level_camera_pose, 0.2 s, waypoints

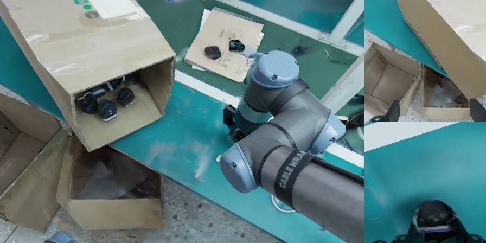R 178 692 318, 0 100 1, 70 1 -71, 51. L -393 336 247, -5 88 47, 100 2 6, 88. Camera 756, 2 88 47, 100 -3 0
R545673329500600501570501429051 L402584312495588547600502506088

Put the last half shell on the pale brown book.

R543672334500600501574500433011
